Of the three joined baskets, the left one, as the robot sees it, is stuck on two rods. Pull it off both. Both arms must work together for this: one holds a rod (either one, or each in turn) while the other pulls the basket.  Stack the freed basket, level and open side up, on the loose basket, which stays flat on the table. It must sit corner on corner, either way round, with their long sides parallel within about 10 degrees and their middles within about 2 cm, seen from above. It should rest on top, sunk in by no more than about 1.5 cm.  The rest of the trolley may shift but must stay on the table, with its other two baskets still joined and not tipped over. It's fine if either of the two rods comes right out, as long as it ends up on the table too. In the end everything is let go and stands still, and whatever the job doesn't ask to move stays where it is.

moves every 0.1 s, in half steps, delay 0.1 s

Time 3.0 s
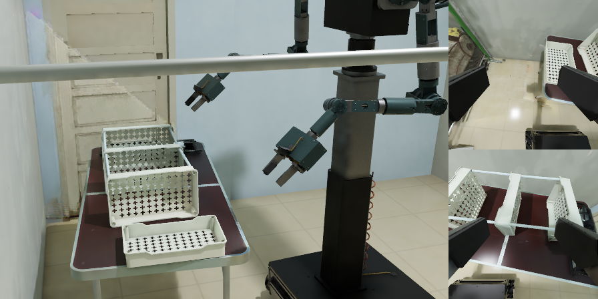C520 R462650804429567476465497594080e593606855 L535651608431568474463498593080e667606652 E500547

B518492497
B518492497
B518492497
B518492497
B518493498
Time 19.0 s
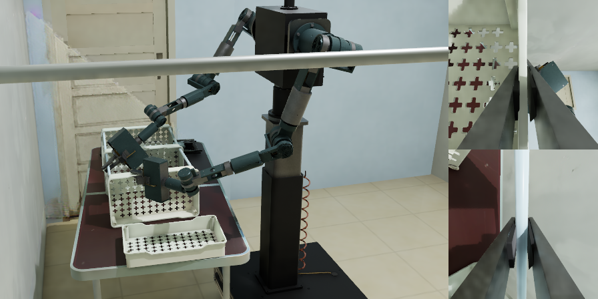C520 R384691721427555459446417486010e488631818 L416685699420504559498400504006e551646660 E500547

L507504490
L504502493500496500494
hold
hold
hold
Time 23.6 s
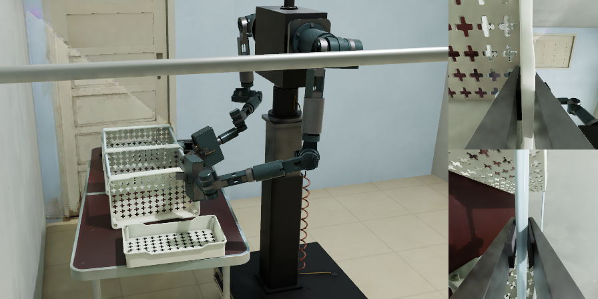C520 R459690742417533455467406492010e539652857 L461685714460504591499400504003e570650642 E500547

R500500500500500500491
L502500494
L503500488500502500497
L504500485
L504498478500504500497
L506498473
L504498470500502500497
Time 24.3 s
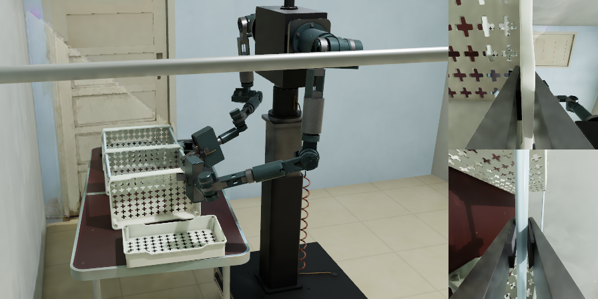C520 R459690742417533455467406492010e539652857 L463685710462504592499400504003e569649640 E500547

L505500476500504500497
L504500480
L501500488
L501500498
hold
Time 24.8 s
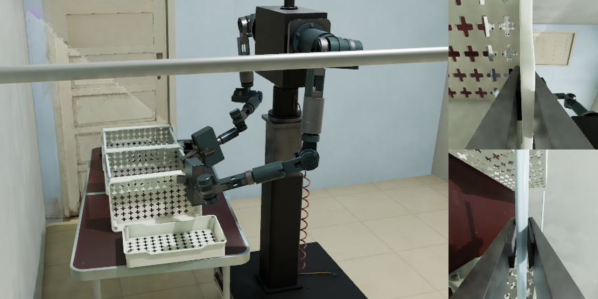C520 R459690742417533455467406492010e539652857 L464685706464504593499400504003e569648637 E500547

hold
R500502500500500500533 L500480500
R501502498500500500533 L500458500
R501500498500500500517 L502448501
L502442499
R512496508 L502452499494500498497
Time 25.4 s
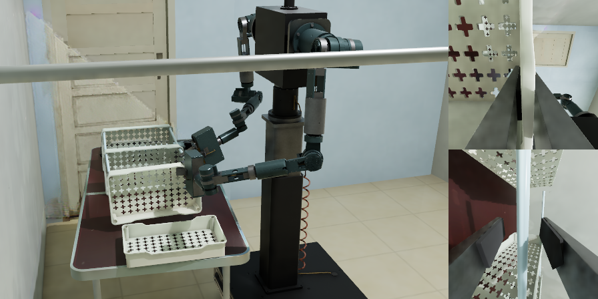C520 R459690742417533455467406492042e540652858 L464673706464504593498400504003e572647632 E500547

R527490514 L502464501488500499497
R536488519 L505460497476502495497
R540488520 L506454493465502492497
R535490516 L516474482460502493497e500468435
R529492514 L523496469460504493497e500466442
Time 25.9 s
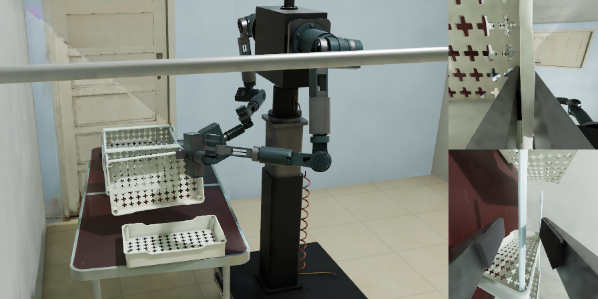C520 R467687747417533456467406492042e544652862 L465664703465530589491405529003e573641620 E500547

R514496508 L524514467457502490497
R504500501 L522528467451502490497
L521530469449504490497
L519530470449502488497
L518528472449502488497
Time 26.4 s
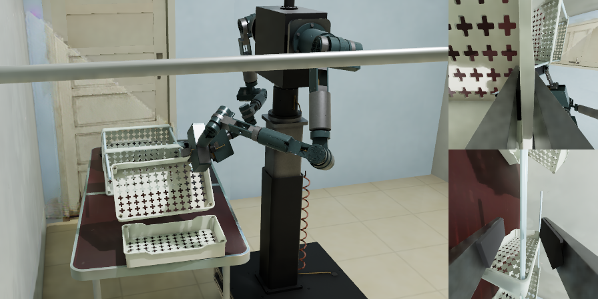C520 R469686748417533456467406492042e546651864 L471672693472571565481430568003e566632608 E500547

L518528472449504488497
L518530474449504490497
L515532475449502490497
L515538477451502488497
L515542477451502488497e454526568
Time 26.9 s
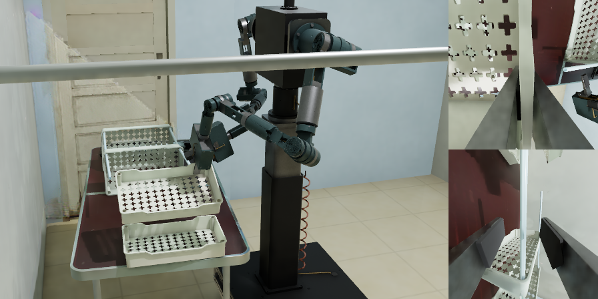C520 R469686748417533456467406492042e545651864 L477681685484596523476474593003e552629612 E500547

L514544481457502490497e469540579
L512548493465502490497
Re489502503 L508546494477502493497
Re489502503 L505540495490502497497e520536541
L507554491e542548541
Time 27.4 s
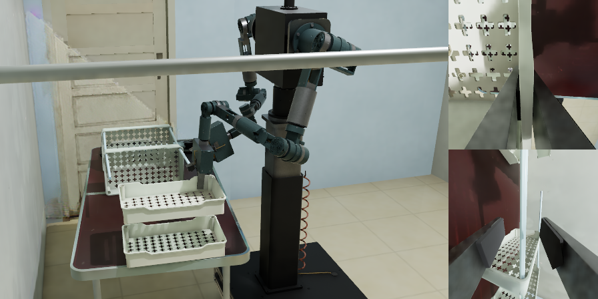C520 R469686748417533456467406492042e545651864 L478693680490599493478504597003e546634625 E500547

L511570497
L510558493
L508544492e536530527
L503524497e527526528
L505508505
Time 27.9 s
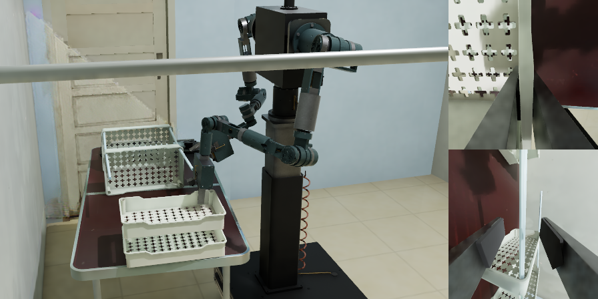C520 R469686748417533456467406492042e544651864 L481706679491599494477504597003e554642631 E500547

hold
hold
L499520502
L499538502
L502542501e522520527
L502540501e526522532
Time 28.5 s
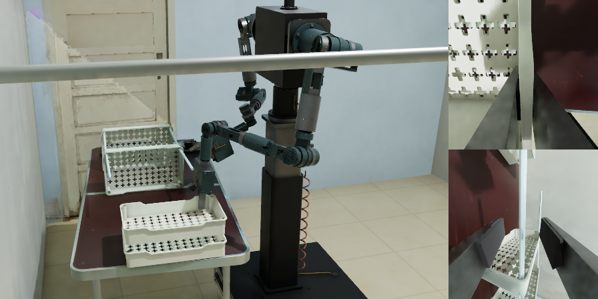C520 R469686748417533456467406492042e544651864 L480712678491599493477504597003e556643633 E500547

L503528505
L502514501
L500506500
Le508506508
Le508506508
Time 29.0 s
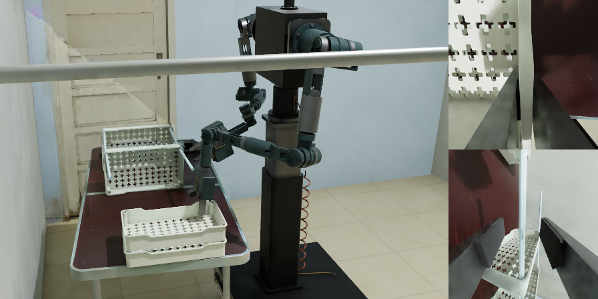C520 R469686748417533456467406492042e544651864 L480716679491599494477504597003e559646637 E500547

hold
hold
L500500500500500500523
L502500501500500500523
L500500500500500500509
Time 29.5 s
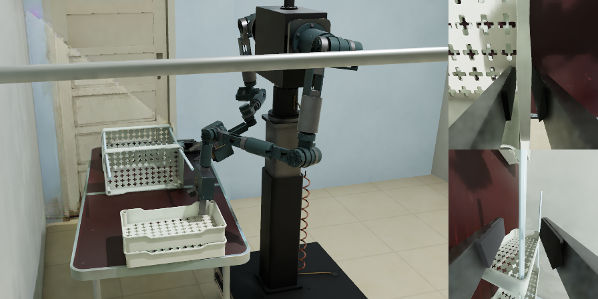C520 R469686748417533456467406492042e544651864 L480716679491599494477504597026e559646638 E500547

hold
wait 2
L504478501500500500508
L505456504500500500508
L509438507
L512426508e506508514
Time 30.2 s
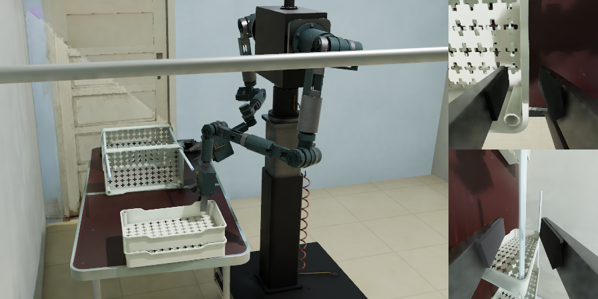C520 R469686748417533456467406492042e544651864 L482707679491599494477504597033e559646638 E500547

L514440508e511510520
L518456511
L511478505
L502496501
L502502501
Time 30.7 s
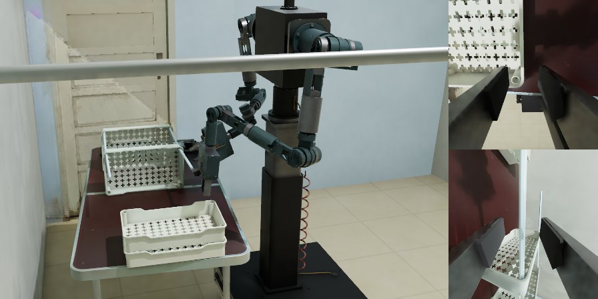C520 R469686748417533456467406492042e544651864 L484697681491599494477504597033e560647640 E500547

hold
hold
hold
hold
hold
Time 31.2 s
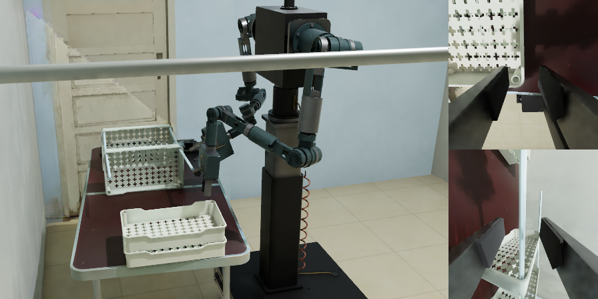C520 R469686748417533456467406492042e544651864 L485697681491599494477504597033e560647640 E500547

hold
hold
hold
hold
hold
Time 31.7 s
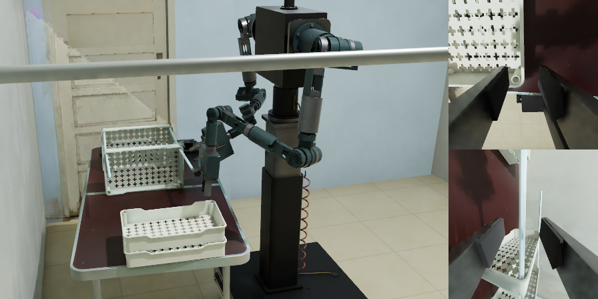C520 R469686748417533456467406492042e544651864 L485697681491599494477504597033e560647640 E500547

hold
hold
hold
hold
hold
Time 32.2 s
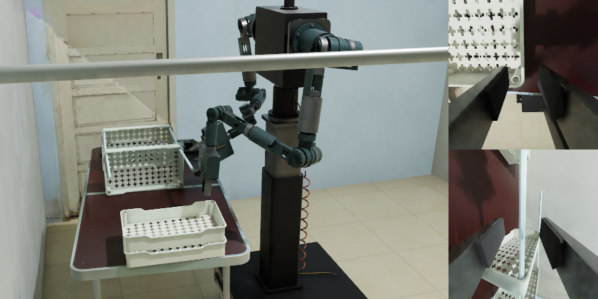C520 R469686748417533456467406492042e544651864 L485697681491599494477504597033e560647640 E500547

done
